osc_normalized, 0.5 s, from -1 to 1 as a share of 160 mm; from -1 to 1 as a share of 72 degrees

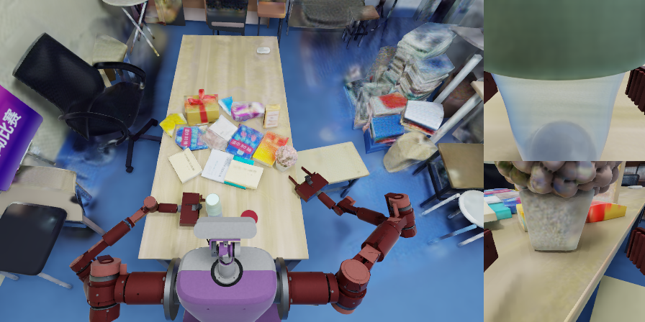R 633 -362 48, 79 60 -9, 61 -80 0, 91. L 395 92 84, 1 -99 -17, -100 -1 -1, 92. Camera -108 -29 1334, 54 -2 -84, 0 -100 2

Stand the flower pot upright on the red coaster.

[0.222, 0.214, -0.027, 0.001, -0.004, -0.002, -1.00, -0.015, 0.312, 0.021, 0.000, 0.000, 0.000, -1.00]
